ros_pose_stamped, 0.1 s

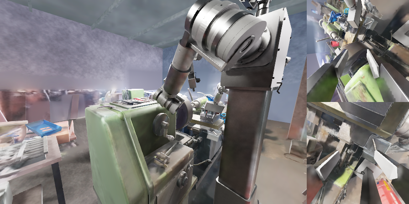R 359 -369 -170, 35 -16 -92, -79 -59 -19, 61. L 366 -78 117, 22 -63 -74, -52 57 -64, 34. Camera -157 711 170, 79 -59 -18, -60 -80 0
right_pose: {position: {x: 0.3594, y: -0.3691, z: -0.1705}, orientation: {x: -0.869, y: 0.455, z: -0.195, w: 0.010}}
right_gripper: {position: 0.0609}
left_pose: {position: {x: 0.3658, y: -0.0776, z: 0.1169}, orientation: {x: -0.297, y: 0.885, z: -0.359, w: 0.005}}
left_gripper: {position: 0.0335}

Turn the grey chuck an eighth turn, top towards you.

right_pose: {position: {x: 0.3988, y: -0.3592, z: -0.1304}, orientation: {x: -0.846, y: 0.494, z: -0.197, w: 0.041}}
right_gripper: {position: 0.0616}
left_gripper: {position: 0.0336}
